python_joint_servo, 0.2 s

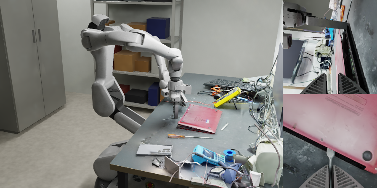R joints 18 -18 -125 -78 154 -51 -38, 250 -59 38, 4 2 -100, 43 -91 0, 5. L joints 18 64 128 -91 24 -9 52, 270 105 68, 63 -77 -9, -14 0 -99, 21. Base. Camera 644 -1729 810, -33 88 -34, 94 35 0
right.servo_j([0.308, -0.321, -2.186, -1.358, 2.680, -0.890, -0.665])
right.gripper.move(0.005)
left.servo_j([0.318, 1.121, 2.226, -1.596, 0.419, -0.162, 0.907])
left.gripper.move(0.021)
base.move(0.000, 0.000, 0.000)

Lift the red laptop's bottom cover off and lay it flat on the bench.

right.servo_j([0.321, -0.323, -2.182, -1.362, 2.691, -0.899, -0.671])
right.gripper.move(0.000)
left.servo_j([0.333, 1.115, 2.219, -1.584, 0.420, -0.164, 0.904])
left.gripper.move(0.022)
base.move(0.000, 0.000, -0.001)
